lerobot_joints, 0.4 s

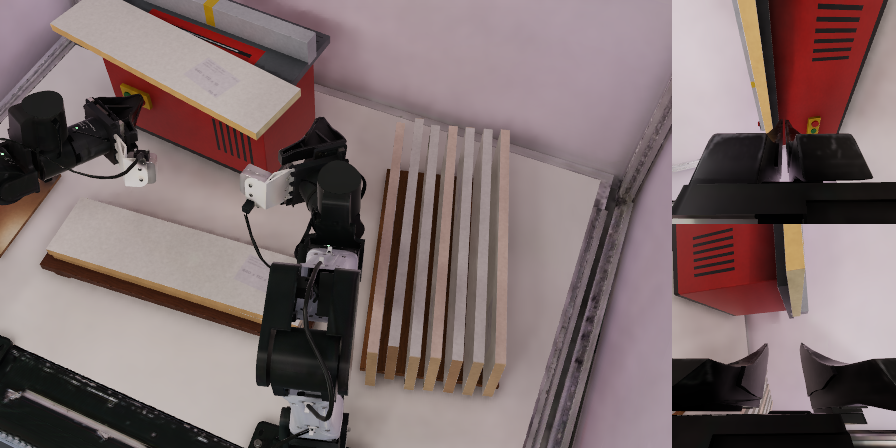R joints 11 83 33 47 -31 -83, 408 -170 219, 74 67 -4, 12 -7 99, 45. L joints -31 78 39 26 -2 87, 389 124 217, 86 -47 -21, -21 6 -98, 0. Camera -309 -439 1073, 55 18 -82, 31 -95 0
{"right_j1.pos": 10.8, "right_j2.pos": 82.7, "right_j3.pos": 33.2, "right_j4.pos": 46.9, "right_j5.pos": -30.8, "right_j6.pos": -83.3, "right_grip.pos": 54, "left_j1.pos": -31.0, "left_j2.pos": 78.2, "left_j3.pos": 38.7, "left_j4.pos": 26.4, "left_j5.pos": -1.8, "left_j6.pos": 87.4, "left_grip.pos": 0}

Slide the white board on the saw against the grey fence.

{"right_j1.pos": 9.8, "right_j2.pos": 86.6, "right_j3.pos": 37.2, "right_j4.pos": 49.8, "right_j5.pos": -33.3, "right_j6.pos": -88.4, "right_grip.pos": 53, "left_j1.pos": -30.4, "left_j2.pos": 78.2, "left_j3.pos": 40.5, "left_j4.pos": 28.7, "left_j5.pos": -0.7, "left_j6.pos": 88.2, "left_grip.pos": 0}
